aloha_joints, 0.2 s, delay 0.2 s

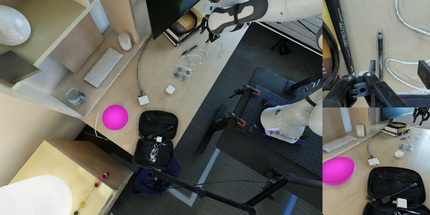R joints -5 27 -17 -120 27 152 -107, 568 -233 137, 15 4 -99, -88 45 -11, 59. Camera 476 444 967, 11 -20 -97, -86 -52 1
[-0.093, 0.478, -0.302, -2.090, 0.467, 2.658, -1.871, 0.68]

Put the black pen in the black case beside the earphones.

[-0.148, 0.545, -0.251, -2.024, 0.511, 2.690, -1.950, 0.69]
